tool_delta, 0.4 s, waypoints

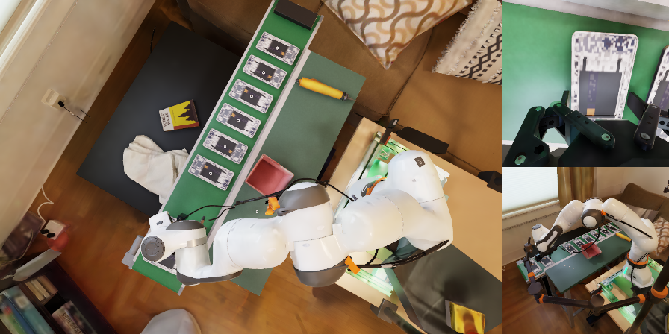R -268 1152 -138, -1 100 0, -37 0 -93, 89. Camera 1407, 0 100 10, 100 0 0

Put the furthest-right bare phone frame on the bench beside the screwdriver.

R501498500500501500501
